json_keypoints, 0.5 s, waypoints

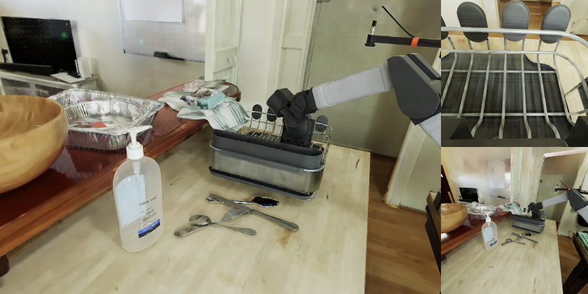R 454 -307 58, 1 -77 -64, -100 -5 3, 41. Camera 325 557 474, 38 -81 -44, -90 -44 4
{"arm": {"points": [452.7, -214.0, 133.9, 484.7, -305.2, 56.5, 423.9, -308.0, 58.6]}}

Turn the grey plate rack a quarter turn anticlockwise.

{"arm": {"points": [453.2, -214.4, 123.0, 466.2, -305.1, 44.9, 446.2, -306.3, 45.5]}}
